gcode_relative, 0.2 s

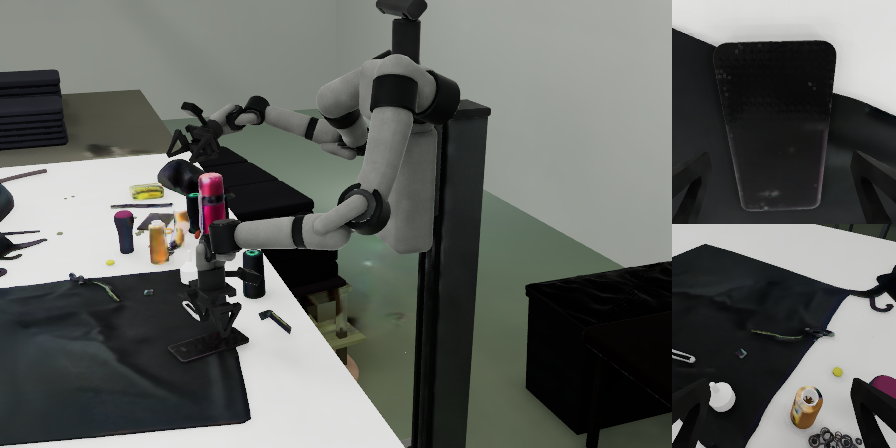R 449 -471 292, 78 46 -42, 50 -86 0, 89. L 480 43 55, 0 2 -100, -27 96 2, 89. Base. Camera 741 1526 824, -32 -88 -34, -94 34 0

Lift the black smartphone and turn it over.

T2 G91 G1 X0.3 Y-0.3 Z-3.6 A0.0 B-0.3 C0.0 S89.1
